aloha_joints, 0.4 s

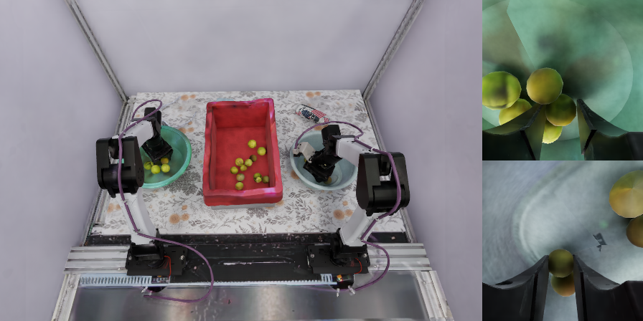R joints 2 101 58 -40 -13 -58, 300 -286 25, 12 23 -97, 87 -50 -1, 28. L joints 3 117 79 -42 -10 -37, 386 337 24, 17 17 -97, 67 -74 -1, 33. Camera -167 17 956, 50 0 -86, -1 -100 -1
[0.059, 2.035, 1.383, -0.741, -0.166, -0.654, 0.39, 0.031, 1.761, 1.007, -0.702, -0.228, -1.006, 0.32]

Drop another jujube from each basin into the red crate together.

[0.046, 2.014, 1.462, -0.846, -0.164, -0.663, 0.24, 0.025, 1.760, 1.110, -0.810, -0.231, -1.003, 0.19]
